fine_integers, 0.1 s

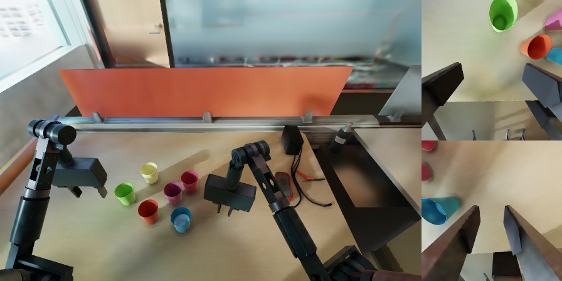R 464 -35 152, 2 9 -100, -26 -96 -10, 30. L 481 415 230, 2 0 -100, -1 -100 0, 80. Base. Camera 104 1 809, 74 2 -67, 1 -100 -1
46384,-3522,15153,-30186,3945,-189,2977,48061,41507,22950,31396,-191,357,8000,0,0,0

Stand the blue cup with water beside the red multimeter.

46329,1924,14163,-29956,4511,-211,2806,48038,41516,22960,31401,-198,363,8000,-8,8,4
